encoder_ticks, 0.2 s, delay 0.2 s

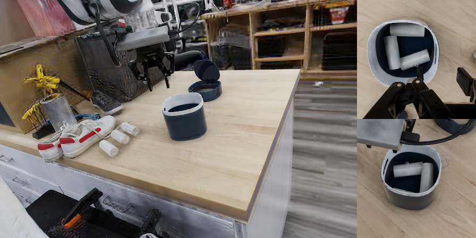R joints 2 6 2 -132 -1 139 -23, 527 39 172, 2 -1 -100, -45 89 -2, 51. Camera -29 -405 423, 72 52 -47, 48 -85 -20
2072,2121,2073,551,2038,3629,1786,51

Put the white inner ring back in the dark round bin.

2072,2076,2075,545,2051,3579,1775,50
